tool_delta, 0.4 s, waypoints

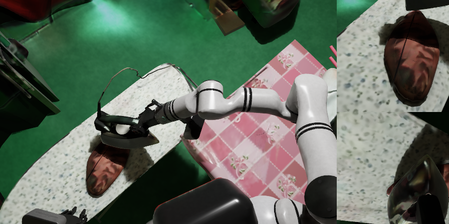R -106 850 247, -65 76 2, -31 -24 -92, 26. L -285 920 -24, 12 87 48, 97 0 -25, 26. Camera 1038, 0 95 32, 100 0 0

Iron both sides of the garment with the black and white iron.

R487529512496500488474 L500500500500500500499
